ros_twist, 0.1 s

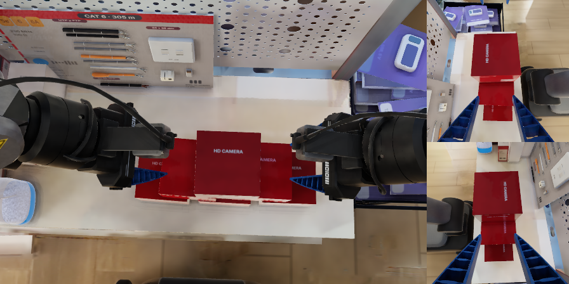R 308 -139 304, 0 57 -82, 100 0 0, 51. L 309 80 303, 0 -64 -77, -100 0 0, 51. Camera 198 -8 994, 19 1 -98, 4 -100 0

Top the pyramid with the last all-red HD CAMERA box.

finished: true
